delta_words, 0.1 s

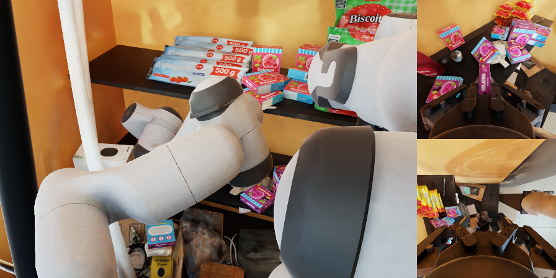R 308 493 590, 0 100 0, -35 0 -94, 85. L -41 793 1040, 57 78 25, 41 0 -91, 24. Camera 1264, 0 55 84, 100 0 0

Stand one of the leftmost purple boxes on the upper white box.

L left 21 up 14 near 3 ccw 7 open 1
